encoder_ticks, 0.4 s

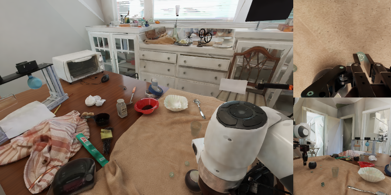R joints 30 16 8 -146 -8 159 53, 349 283 39, -1 -3 -100, 14 99 -3, 16. Camera 387 525 529, 45 -72 -52, -86 -52 -3
2389,2225,2137,392,1955,3854,2651,16

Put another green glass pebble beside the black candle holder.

2397,2263,2128,397,1943,3902,2662,0
